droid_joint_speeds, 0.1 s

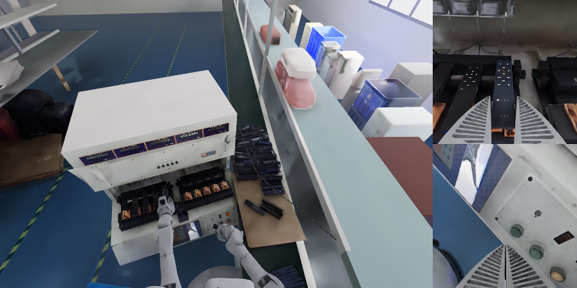R joints -42 0 -36 -79 -44 -45 41, 485 63 -116, 36 30 -88, 89 -40 22, 0. L joints 52 -2 -16 -113 -3 55 6, 612 415 85, 77 27 -58, 34 -94 1, 39. Camera -41 20 1322, 69 4 -72, 4 -100 -2

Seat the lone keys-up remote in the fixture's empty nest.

[0.00, 0.00, 0.00, 0.00, 0.00, 0.00, 0.00, 1.00, 0.02, 0.00, 0.00, 0.03, 0.00, -0.05, -0.01, 1.00]
